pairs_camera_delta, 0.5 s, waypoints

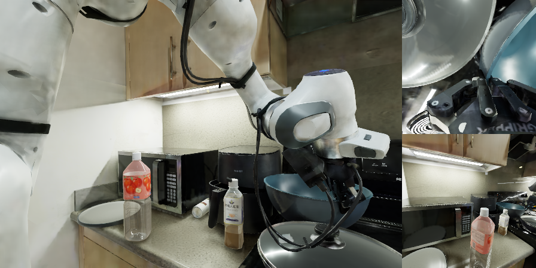R 357 183 489, 34 89 31, 3 -34 94, 7. Camera 316, -1 -100 0

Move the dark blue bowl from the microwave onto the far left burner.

position x=+10 y=+9 z=+2 rotation rx=-0.7 ry=-0.7 rz=-1.1 grip=+37
